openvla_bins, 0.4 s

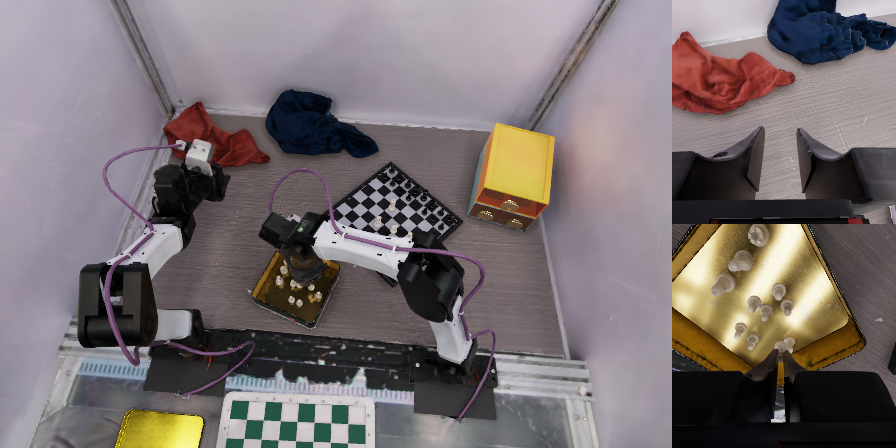R -66 135 981, -11 32 94, 87 -42 24, 7. L -292 -124 1023, 29 -66 69, 95 28 -14, 35. Camera 991, 1 -49 -87

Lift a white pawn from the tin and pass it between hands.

165 90 140 129 178 220 0 128 128 128 128 128 128 102
